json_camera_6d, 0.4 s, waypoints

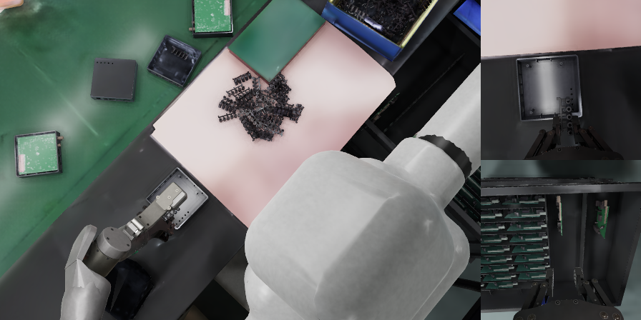R 531 -99 1135, 0 16 99, -70 -71 11, 28. L -169 131 1054, 28 -14 95, 72 68 -12, 16. Camera 1154, 0 -16 -99
{"right": {"position": [0.531, -0.099, 1.135], "rotation": [-0.716, 0.689, -0.115, -0.698, -0.707, 0.111], "gripper": 0.028}, "left": {"position": [-0.169, 0.131, 1.054], "rotation": [0.633, -0.716, -0.293, 0.720, 0.684, -0.117], "gripper": 0.016}}

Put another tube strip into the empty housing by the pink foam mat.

{"right": {"position": [0.533, -0.097, 1.148], "rotation": [-0.713, 0.691, -0.117, -0.701, -0.703, 0.116], "gripper": 0.029}, "left": {"position": [-0.163, 0.127, 1.065], "rotation": [0.634, -0.716, -0.293, 0.720, 0.684, -0.117], "gripper": 0.000}}
